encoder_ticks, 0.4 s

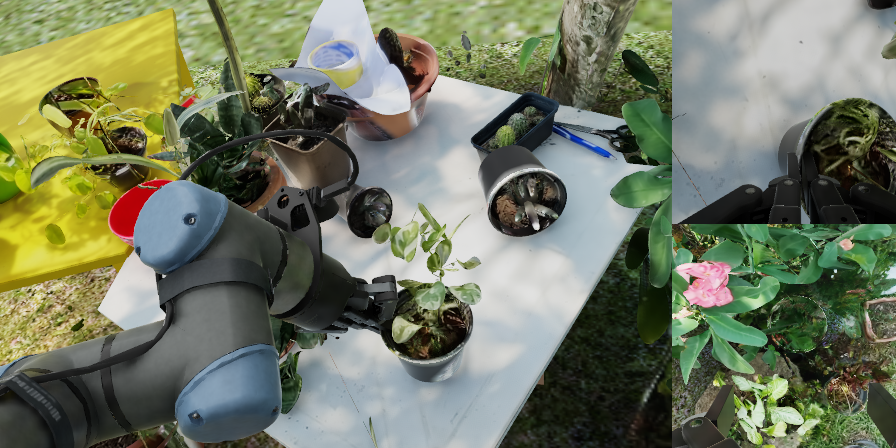R joints -73 -54 -112 -77 81 14, 374 -376 420, 46 -3 -89, -2 -100 3, 88. L joints -61 -70 -151 -37 66 8, 377 235 101, 36 -27 -89, 23 -90 36, 5. Camera 0 0 713, 59 39 -71, 32 -92 -24
1213,1428,774,1168,2967,2209,88,1349,1255,332,1626,2799,2138,5

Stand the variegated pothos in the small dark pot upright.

1213,1428,774,1168,2967,2209,88,1353,1233,325,1646,2793,2142,0
